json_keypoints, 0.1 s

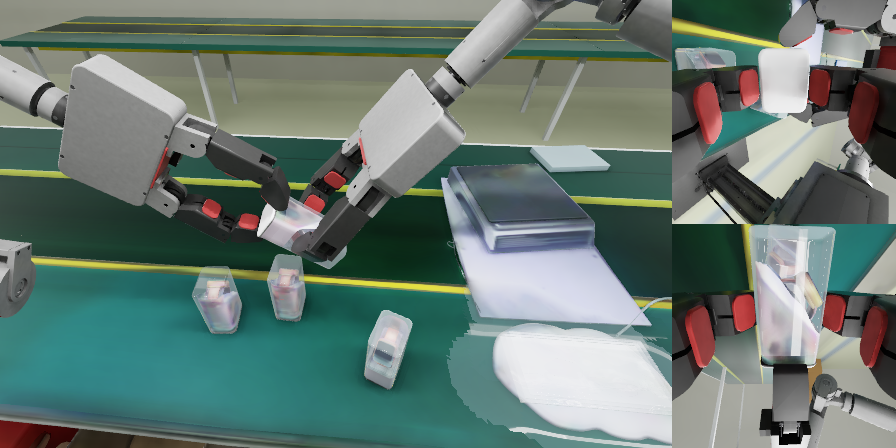R 537 57 226, -5 64 -76, -100 -3 4, 51. L 530 106 263, -1 -81 -58, -5 -58 81, 41. Base. Head 0 42. Camera 134 2 601, 74 0 -67, 0 -100 -1
{"right": {"points": [542.6, -20.2, 318.1, 572.1, 58.1, 225.2, 501.6, 55.8, 227.6]}, "left": {"points": [531.8, 203.8, 333.0, 528.6, 88.4, 288.2, 531.6, 123.6, 238.7]}, "base": [0.0, 0.0, 0.000], "head": [-0.001, 0.734]}

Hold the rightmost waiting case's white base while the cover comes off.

{"right": {"points": [542.0, -30.0, 311.9, 566.6, 48.2, 219.2, 506.3, 46.2, 221.2]}, "left": {"points": [531.4, 204.6, 332.8, 528.4, 92.3, 283.7, 530.9, 121.2, 243.0]}, "base": [0.0, 0.0, 0.001], "head": [0.000, 0.732]}
